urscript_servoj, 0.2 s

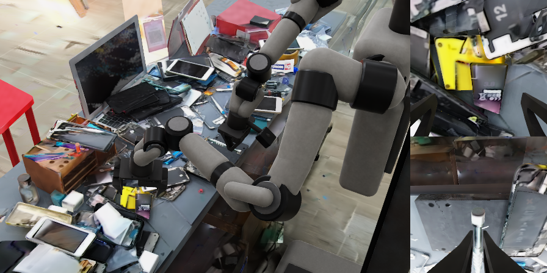R joints -62 25 -92 -101 -46 -5 -62, 341 34 61, 15 0 -99, 2 100 0, 10. L joints -6 42 -15 -114 -47 53 -81, 470 299 56, 16 -1 -99, -84 -52 -13, 86. Camera -116 999 1002, 37 -66 -65, -87 -49 0
servoj([-1.0787, 0.4285, -1.6000, -1.7636, -0.8058, -0.0876, -1.0869]) # right
rq_move(226) # right
servoj([-0.1081, 0.7407, -0.2578, -1.9967, -0.8223, 0.9329, -1.4169]) # left
rq_move(10) # left

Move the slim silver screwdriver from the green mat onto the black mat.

servoj([-1.0148, 0.3669, -1.6040, -1.6814, -0.8460, -0.0753, -1.0775]) # right
rq_move(255) # right
rq_move(9) # left
